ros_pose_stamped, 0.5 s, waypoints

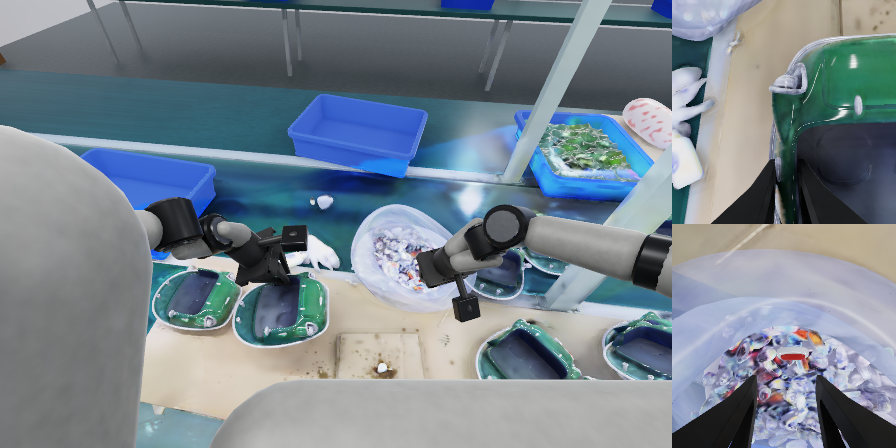R 482 -148 60, 35 9 -93, -29 96 -2, 37. L 432 156 119, 4 -50 -86, -100 -1 -5, 14. Base. Camera 62 58 651, 70 0 -72, 0 -100 0
right_pose: {position: {x: 0.4823, y: -0.1475, z: 0.0595}, orientation: {x: -0.148, y: 0.972, z: 0.019, w: 0.182}}
right_gripper: {position: 0.0368}
left_pose: {position: {x: 0.4317, y: 0.1558, z: 0.1188}, orientation: {x: 0.681, y: -0.684, z: 0.199, w: 0.167}}
left_gripper: {position: 0.0142}
base: {forward: 0.0000, left: 0.0000, turn_left: 0.000}

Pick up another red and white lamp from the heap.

right_pose: {position: {x: 0.4885, y: -0.1416, z: 0.0481}, orientation: {x: -0.150, y: 0.971, z: 0.023, w: 0.187}}
right_gripper: {position: 0.0381}
left_gripper: {position: 0.0000}
base: {forward: -0.0001, left: 0.0000, turn_left: 0.000}
